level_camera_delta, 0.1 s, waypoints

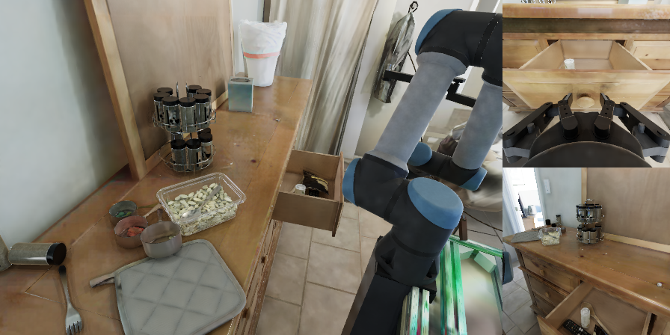R 427 662 956, -84 50 22, 25 0 97, 58. Camera 799, 2 53 85, 100 -4 0

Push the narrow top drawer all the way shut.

R499500500500500500501
